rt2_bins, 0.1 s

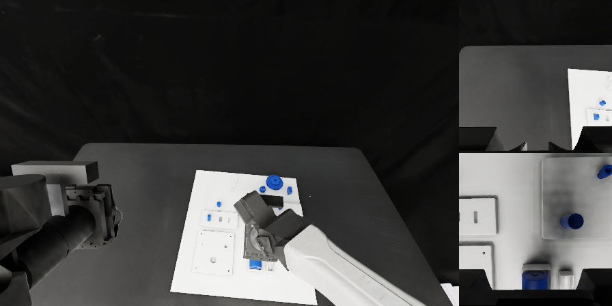R 301 -71 46, 26 -3 -96, -12 -99 -1, 30. L 341 248 235, 76 -1 -64, -2 -100 0, 27. Camera 187 33 632, 63 -6 -77, -5 -100 4

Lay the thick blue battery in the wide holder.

0 128 128 127 128 127 128 188 128 128 128 128 128 128 163
